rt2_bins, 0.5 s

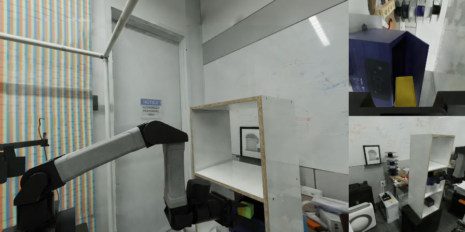R 543 -178 -85, 97 -10 -21, 22 5 97, 29. Camera 67 -453 236, 58 81 4, 81 -58 -4

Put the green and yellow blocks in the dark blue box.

0 154 128 122 116 148 131 192
